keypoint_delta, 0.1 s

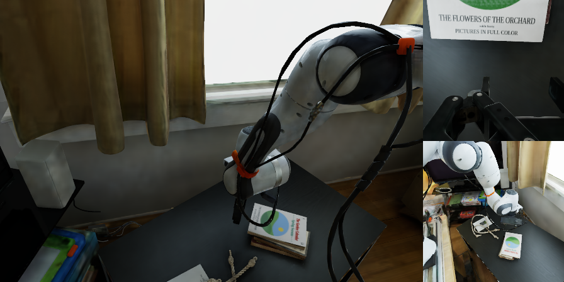R 141 781 620, -1 100 -4, -27 -4 -96, 68. Camera 862, 4 60 80, 100 -6 0

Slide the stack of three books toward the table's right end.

R500510504504497512500503504
